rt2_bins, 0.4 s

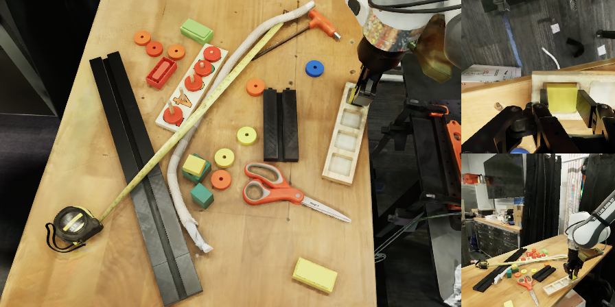R 373 -19 28, 0 0 -100, 24 97 0, 30. Camera 574 450 685, 5 -44 -90, -100 -8 -1

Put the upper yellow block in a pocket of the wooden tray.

0 128 128 128 128 128 128 254
